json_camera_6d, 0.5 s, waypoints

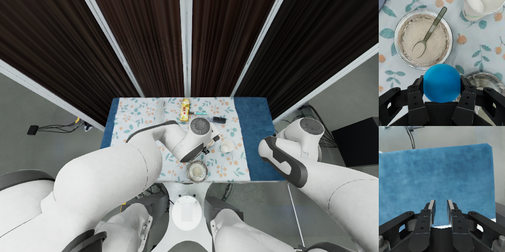R 453 127 750, 15 39 91, -9 92 -38, 19. L 62 111 776, 8 34 94, 51 79 -33, 50. Camera 881, 0 -38 -92
{"right": {"position": [0.453, 0.127, 0.750], "rotation": [0.984, 0.029, -0.176, -0.095, 0.920, -0.379], "gripper": 0.019}, "left": {"position": [0.062, 0.111, 0.776], "rotation": [0.857, -0.502, 0.113, 0.509, 0.795, -0.330], "gripper": 0.050}}

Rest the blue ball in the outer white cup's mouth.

{"right": {"position": [0.453, 0.127, 0.750], "rotation": [0.984, 0.030, -0.177, -0.096, 0.920, -0.380], "gripper": 0.019}, "left": {"position": [0.182, 0.098, 0.766], "rotation": [0.854, -0.513, 0.089, 0.512, 0.795, -0.325], "gripper": 0.010}}
